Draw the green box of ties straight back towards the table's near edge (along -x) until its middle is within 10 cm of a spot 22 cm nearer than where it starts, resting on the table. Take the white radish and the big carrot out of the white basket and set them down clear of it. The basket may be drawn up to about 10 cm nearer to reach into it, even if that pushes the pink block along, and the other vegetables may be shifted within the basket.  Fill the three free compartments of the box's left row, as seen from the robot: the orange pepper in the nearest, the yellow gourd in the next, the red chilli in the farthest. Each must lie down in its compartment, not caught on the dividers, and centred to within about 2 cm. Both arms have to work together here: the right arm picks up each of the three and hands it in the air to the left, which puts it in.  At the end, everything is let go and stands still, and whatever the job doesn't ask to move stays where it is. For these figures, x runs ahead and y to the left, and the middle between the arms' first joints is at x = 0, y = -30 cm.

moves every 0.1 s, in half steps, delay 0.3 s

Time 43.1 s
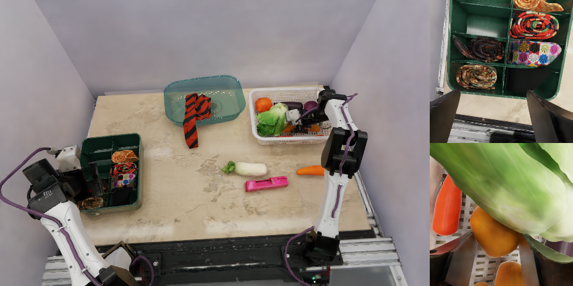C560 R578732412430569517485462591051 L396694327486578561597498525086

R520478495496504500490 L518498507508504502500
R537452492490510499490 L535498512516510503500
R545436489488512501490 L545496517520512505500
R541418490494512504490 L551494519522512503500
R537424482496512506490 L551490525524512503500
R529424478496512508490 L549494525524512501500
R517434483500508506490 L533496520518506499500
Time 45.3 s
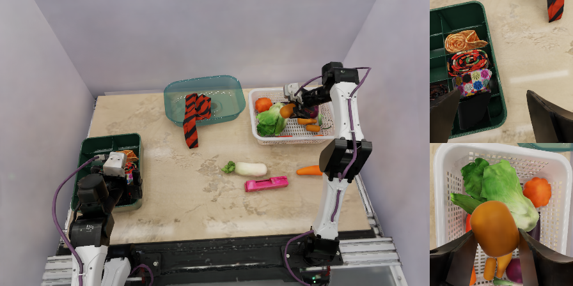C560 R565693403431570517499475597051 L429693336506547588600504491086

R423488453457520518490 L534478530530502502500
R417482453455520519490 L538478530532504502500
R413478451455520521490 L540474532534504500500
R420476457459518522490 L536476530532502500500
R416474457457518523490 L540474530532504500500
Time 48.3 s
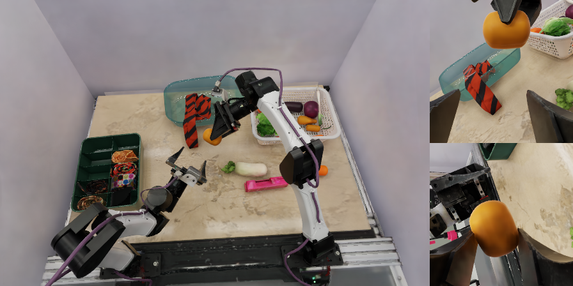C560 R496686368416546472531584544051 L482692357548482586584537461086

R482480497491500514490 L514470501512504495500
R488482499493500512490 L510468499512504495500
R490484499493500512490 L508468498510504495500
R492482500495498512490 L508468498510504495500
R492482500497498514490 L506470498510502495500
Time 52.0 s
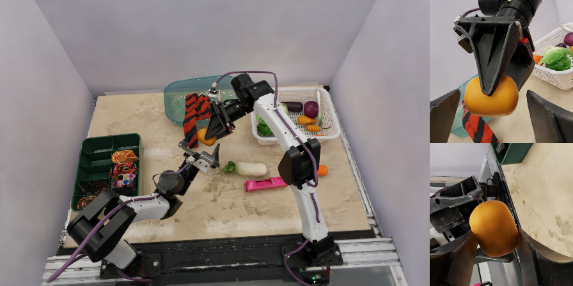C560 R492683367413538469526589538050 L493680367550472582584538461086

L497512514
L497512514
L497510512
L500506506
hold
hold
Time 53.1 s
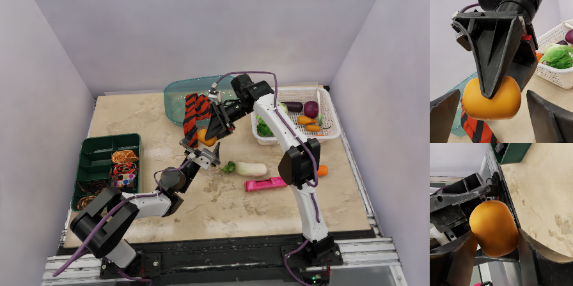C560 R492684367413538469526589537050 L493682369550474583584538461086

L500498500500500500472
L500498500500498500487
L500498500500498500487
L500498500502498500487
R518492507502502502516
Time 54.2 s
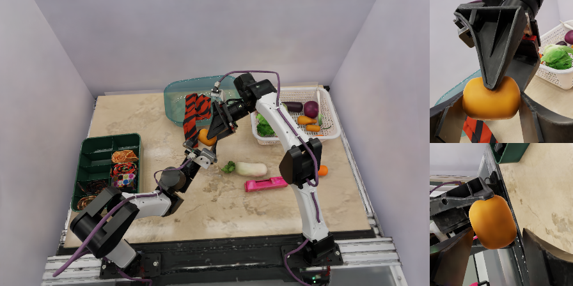C560 R497683369412539472525587542064 L492682369549475583584537461062

R557514515528494498500 L429526480470492496490
R553514517530494496500 L431538480464492498490
R563514524536494494500 L421546481458490498490
R566514528540494494500 L421562481452490499490
R561510524538494494500 L429574484450490501490
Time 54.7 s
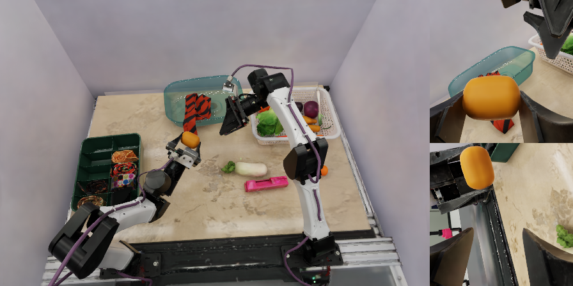C560 R506683373412541475522581554064 L477682367542481589588533465062

R567510526541496490500 L427578480448490501490
R575510526541496486500 L427578480446490499490
R569502522539496486500 L433568482450492499490
R574490528545496485500 L429552482452490495490
R580490529545496481500 L431544480452490493490
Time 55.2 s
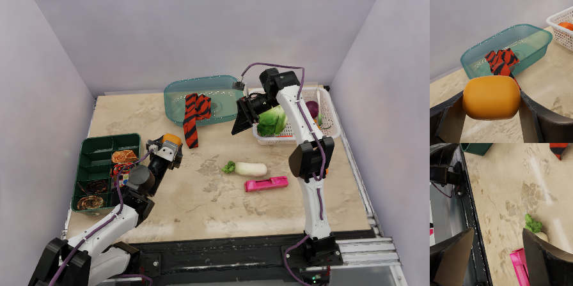C560 R517690379415550481524568569064 L460686365531501595592524469062

R573488522541496482500 L439542480458492494490
R581494525539496478500 L435542478456492493490
R584498529539494476500 L435544476454492493490
R578496531537494476500 L439538478458494494490
R584496533538494474500 L439536478460492492490
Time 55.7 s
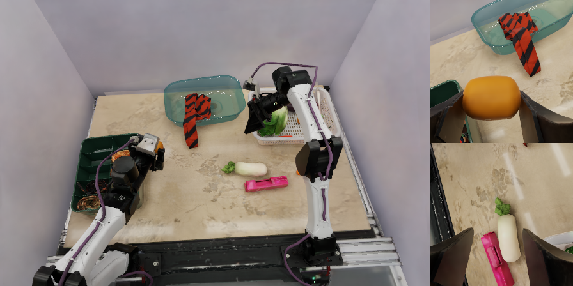C560 R528693384420559490528551581064 L446691364521521595595516475062

R588496535536494472500 L441540477458494492490
R588496535536494472500 L443542477458492492490
R592496539534494472500 L441542479456492493490
R596504538532494472500 L443542477458494494490
R598506542532492470500 L439540476458494494490
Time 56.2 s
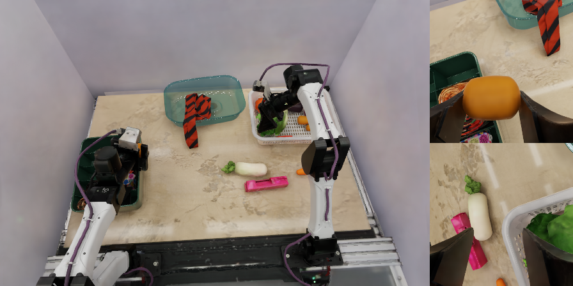C560 R542697390429571499531533589064 L431694362513541590598509483062

R600514542528492470500 L437540476458494494490
R599516546528492470500 L439538476460494494490
R599520548526490469500 L441536477460496494490
R576518537519492477500 L463532478470500496490
R576520539519492477500 L461530478468498494490
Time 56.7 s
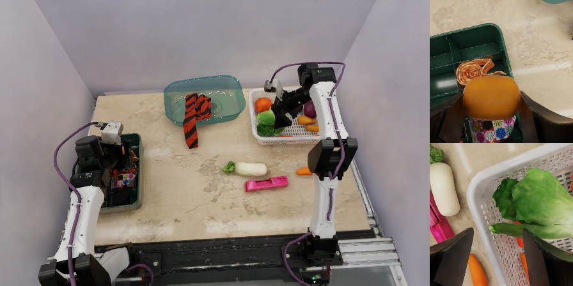C560 R559699398442581510531510594064 L415698360504561579600502493062

R580520537521492477500 L459530476468498494490
R590522543523490475500 L443528479464494494490
R574520534519494481500 L457526479472496494490
R578518537521492479500 L459530476468496494490
R578524537523492479500 L455530473468496494490
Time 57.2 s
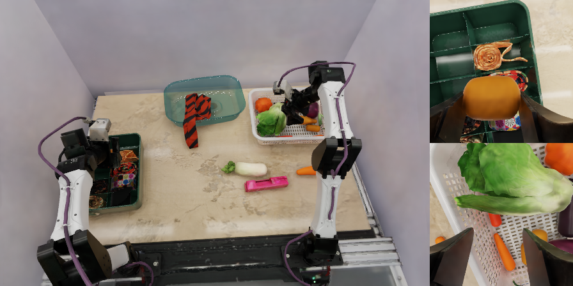C560 R572703404452586517527495596064 L403701359500574567600500500062

R580518539525490479500 L445526477466492496490
R572506536525492481500 L451528477470494496490
R566482538529494484500 L462530472470494496490
R554478533529494486500 L470524472474496496490
R547478525525494487500 L467520474476496497490
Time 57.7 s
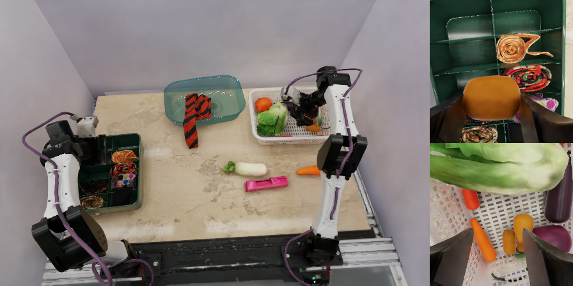C560 R583711408458588521522487597064 L394703358499583556600498506062

R543470523525496487500 L471520476478496497490
R541460522525498487500 L477520477480496497490
R535456518523498489500 L481520477482498497490
R533458516521498489500 L483518479482498497490
R531460516519500491500 L483516479484498497490
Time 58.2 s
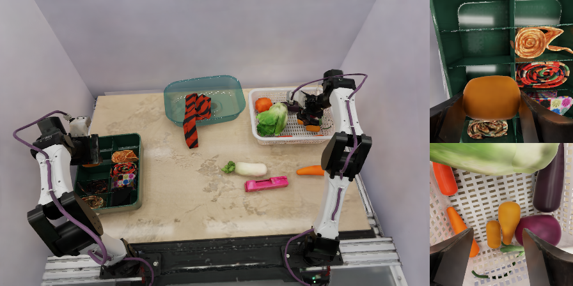C560 R591716413462588528517477596064 L388705356498588547599497510062

R533464512517500491500 L483516481484498497490
R529462510516500493500 L487518479486498497490
R526462508514502493500 L493516482488500497490
R520460503512502495500 L497514482490500497490
R516456505512502495500 L499512484490502497490
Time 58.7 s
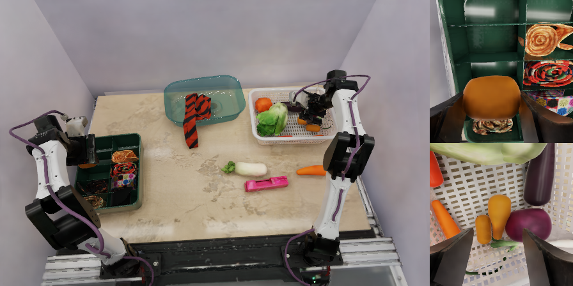C560 R594716415464587533514470594064 L384706356497591541599498513062

R514454503510502495500 L499512486492502498490
R514456501510502495500 L499512486492502498490
R512460501508502496500 L501512488492500498490
R510472501506502498500 L501508490
R506490500 L502506494
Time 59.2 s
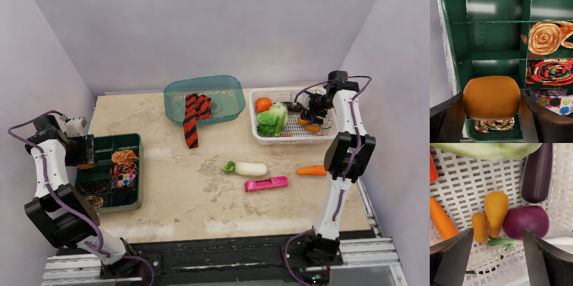C560 R595715416465587535513468594064 L383707355497592540599498513062

R502504500
R498508500
R498508502
R498508502
R498506502
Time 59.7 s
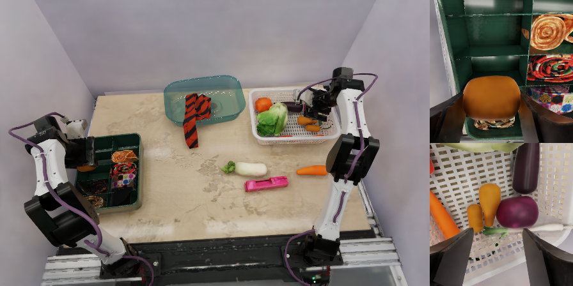C560 R597710416467586539514464592064 L384708353498593536599497513062

R498506500
R498506502
R498506500
R498506500
R498508500
R498508500
R494538504496500500487 L502526502498500502490
R492568508496500500487 L502554504494500502490
R492578508496500500490 L504562504492500502490
R489592509 L506574504492500500490
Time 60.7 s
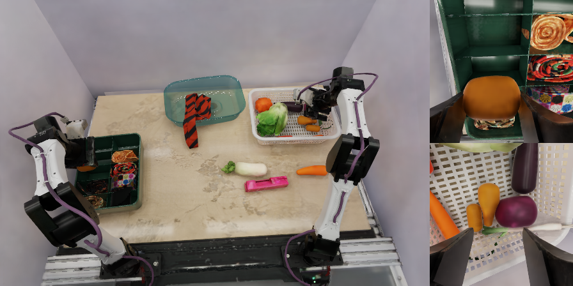C560 R597709416467586539514464592063 L384708353498593536599497513062

R487582517 L504570506
R485572521 L506566506
R483558519 L506550508
R483552515 L505544510
R483546513 L507540510
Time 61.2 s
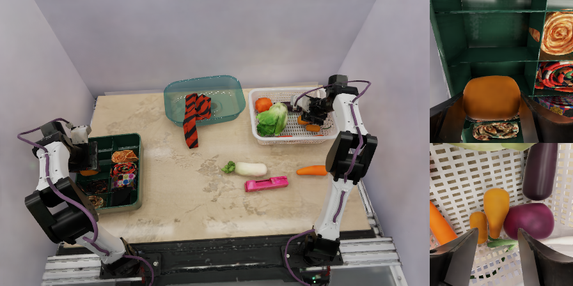C560 R597721416467587537514466593052 L383717353497594533599498513062

R483544511 L508540506
R484548507 L510540503
R484548503494502500500 L510536503
R486548499494502500500 L510534503
R488544499494502500500 L510534503
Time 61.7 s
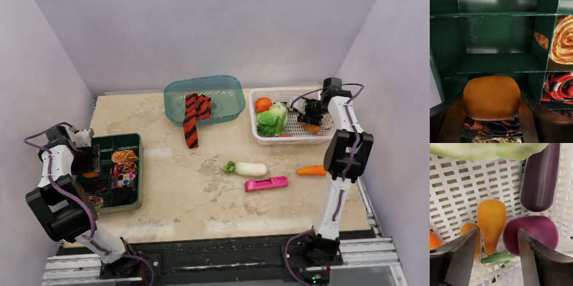C560 R595726420467586539513463592052 L382724353497594534599499513062

R488542501 L510536501
R488534499 L512530501
R488530499 L512524501
R490524497 L512518501
R490520497 L512518501
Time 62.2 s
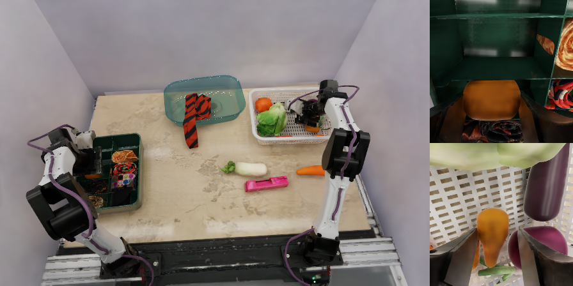C560 R595730421467587538513464592052 L382727353496594534599499513062

R490522495 L512518501
R490522495 L510516501
R490520495 L506510500
R492516496 L502504498
R496508498
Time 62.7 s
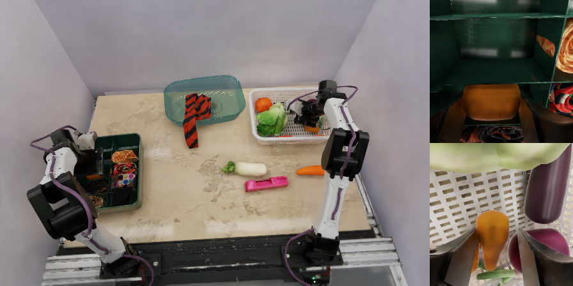C560 R594731421468587538513464592052 L383729354497594533599499512062

hold
hold
R502496500
R502496500
hold
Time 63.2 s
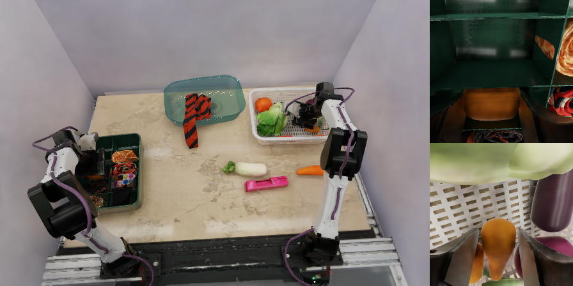C560 R593734420468587537514466593052 L384730354497594533599498513062

R502496500
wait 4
R500496500500500500475 L500498500498500500514
R500498500500500500475 L500498500498500500509
R500498500500500500481 L500498500498500500507
R500498500500500500489
R500498500500500500489
R500496500500500500489
